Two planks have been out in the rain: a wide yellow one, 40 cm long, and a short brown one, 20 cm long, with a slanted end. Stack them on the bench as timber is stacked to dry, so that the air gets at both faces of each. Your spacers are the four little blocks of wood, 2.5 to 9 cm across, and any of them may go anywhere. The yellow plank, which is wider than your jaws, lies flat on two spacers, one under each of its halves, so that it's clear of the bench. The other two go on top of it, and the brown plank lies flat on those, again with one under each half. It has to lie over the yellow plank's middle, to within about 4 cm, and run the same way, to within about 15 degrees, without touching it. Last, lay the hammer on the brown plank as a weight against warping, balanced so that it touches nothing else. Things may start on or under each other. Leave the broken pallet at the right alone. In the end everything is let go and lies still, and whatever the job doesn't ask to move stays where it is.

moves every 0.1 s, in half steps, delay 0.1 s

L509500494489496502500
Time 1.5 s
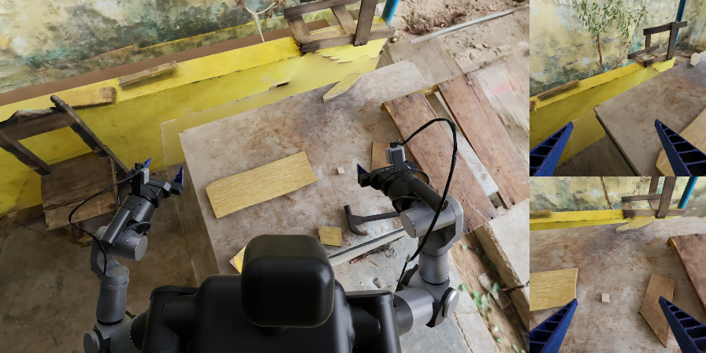C568 R577735358479556580597501525104e603740262 L417737359524526593597501474103e392744238

L520502490478490506500
L551496478455480511500
L572498466434472511500
L586494450420464512500e471346761
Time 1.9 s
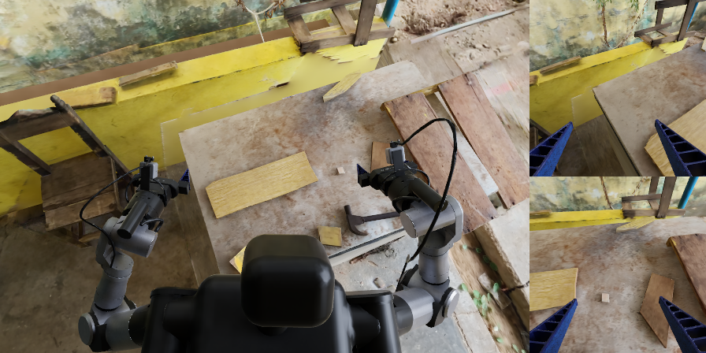C568 R577735358479556580597501525104e603740262 L425740355513554583599497487103e389735255

L588498438412458511500e508284759
L581516425410452510500e532260701
L573534411409446508500e562296654
L569556394414440503500e574372609
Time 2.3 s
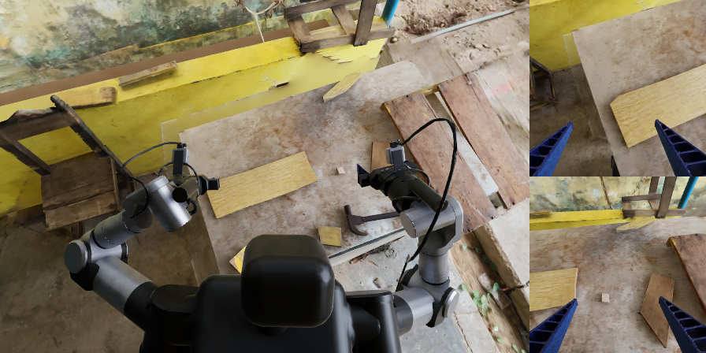C568 R577735358479556580597501525104e603740262 L445746342501590545599495509103e390712289

L574566389425442497500e572450576
L580570390447456489500
L579574384460462484500
L580576369469464483500
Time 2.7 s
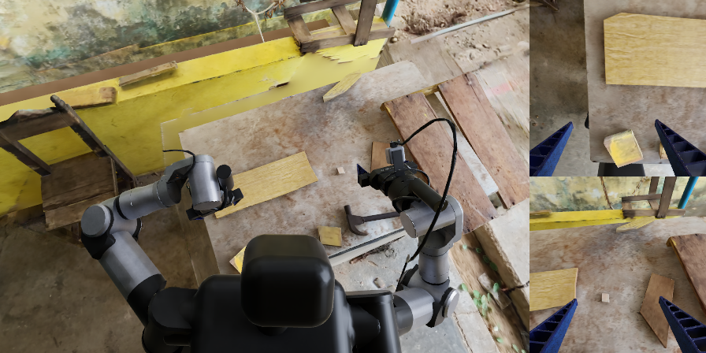C568 R577735358479556580597501525104e603740262 L461760319500600502588500547103e400704302

L581578362473462484500e505538497
L572572368478468485500e503530495
L557566379484474489500
L540548416489484492500
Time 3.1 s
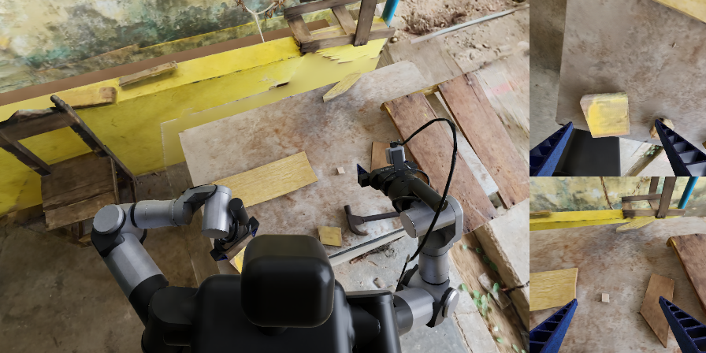C568 R577735358479556580597501525104e603740262 L477775293512599489573499569103e402713301

L521532449493492496500
L508514481
L502504490
hold
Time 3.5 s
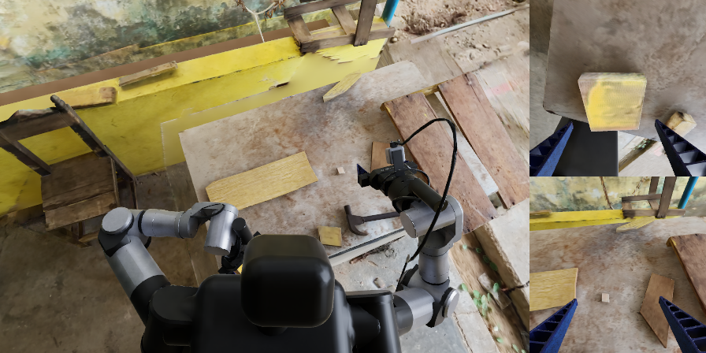C568 R577735358479556580597501525104e603740262 L479779287514598486570500571103e403718300

hold
L500512500
L500524500
L500532498
L500532498
